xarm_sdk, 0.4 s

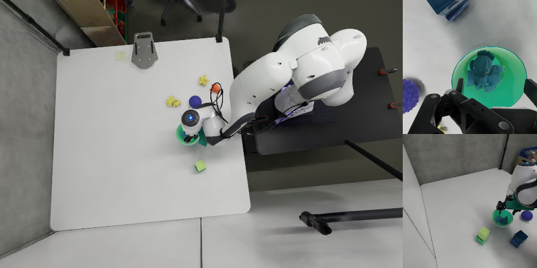R 571 113 142, 2 1 -100, 54 84 2, 87. Camera 543 276 1131, -2 -15 -99, -99 12 0
arm.set_servo_cartesian([571.2, 112.8, 141.9, 179.1, 0.8, 147.1])
arm.set_gripper_position(845)

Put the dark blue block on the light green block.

arm.set_servo_cartesian([559.1, 111.1, 146.9, 180.2, -0.2, 147.0])
arm.set_gripper_position(846)
